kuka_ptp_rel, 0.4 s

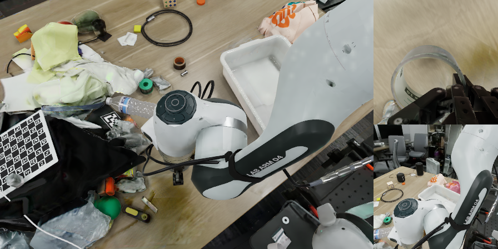R joints 30 37 11 -116 -15 152 -9, 443 401 78, 0 1 -100, -88 48 0, 4. Camera 245 499 794, 38 -25 -89, -55 -84 0

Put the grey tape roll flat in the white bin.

PTP_REL {A1 -6.76, A2 -6.44, A3 0.77, A4 -5.85, A5 2.07, A6 -0.34, A7 -7.30}
GRIP(0.0)
